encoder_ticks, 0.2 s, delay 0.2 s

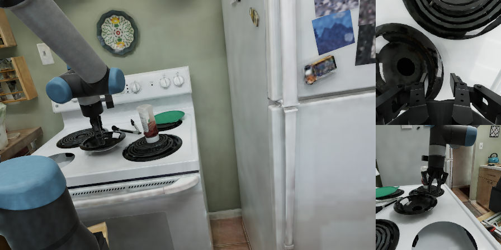R joints -195 -77 123 -142 -86 63, 520 12 81, 13 3 -99, -97 -20 -14, 36. Camera -404 -271 420, 93 -6 -35, -12 -98 -14
-176,1167,3443,432,1068,2766,36

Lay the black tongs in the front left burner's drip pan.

-175,1172,3432,437,1067,2776,36
